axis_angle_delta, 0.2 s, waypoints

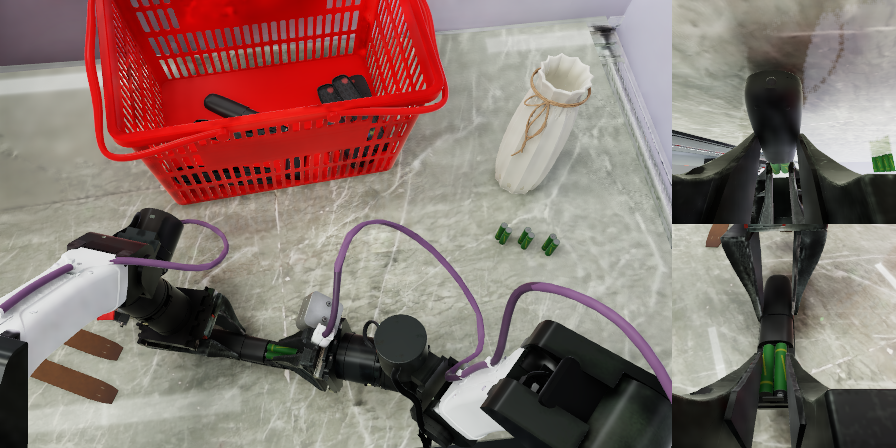R 230 71 58, 26 95 -20, 96 -27 -3, 20. L 250 146 33, -9 -34 -93, 96 -27 0, 32. Camera 14 0 870, 44 0 -90, -1 -100 0

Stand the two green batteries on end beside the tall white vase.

right position: 0.3 0.9 2.8; rotation: 0.73 -0.67 0.10 4.9; gripper: 0.0
left position: 0.2 0.5 -1.1; rotation: 0.96 -0.17 0.23 2.3; gripper: 0.0
